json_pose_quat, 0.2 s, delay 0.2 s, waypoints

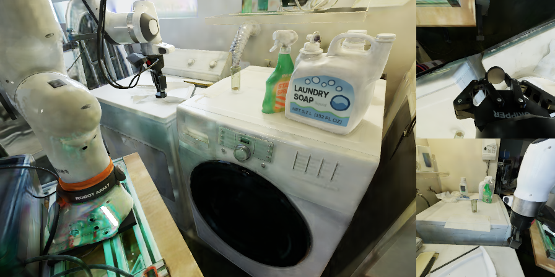R 327 394 101, -2 -1 -100, 1 100 -1, 50. Camera 86 -484 429, 39 73 -56, 86 -51 -7
{"arm": {"position": [0.327, 0.394, 0.101], "rotation": [0.008, -0.005, -1.000, 0.005], "gripper": 0.050}}

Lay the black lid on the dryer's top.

{"arm": {"position": [0.326, 0.412, 0.046], "rotation": [-0.002, -0.009, -1.000, 0.004], "gripper": 0.011}}
